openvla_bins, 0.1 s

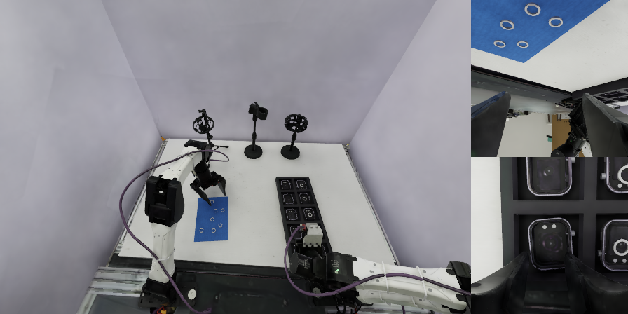R 254 368 720, 2 -4 100, 100 -1 -2, 34. L -85 176 817, 24 82 52, 78 -48 40, 70. Camera 832, -3 -66 -75

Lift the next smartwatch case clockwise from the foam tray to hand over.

128 128 128 128 128 128 97 128 128 128 128 128 128 203
